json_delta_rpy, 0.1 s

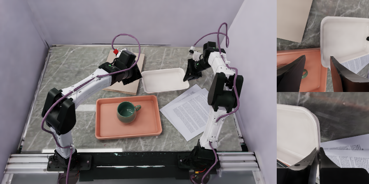R 429 -286 104, 25 48 -84, 13 -88 -46, 6. L 380 -6 181, 61 -31 -73, 12 -87 47, 50. Camera -190 6 966, 52 -3 -85, -2 -100 2

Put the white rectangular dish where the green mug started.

{"right": {"grip": 0.00}, "left": {"position": {"x": 1.0, "y": -8.3, "z": -8.4}, "rotation": {"roll": 0.4, "pitch": 0.2, "yaw": 0.2}, "grip": 0.57}}
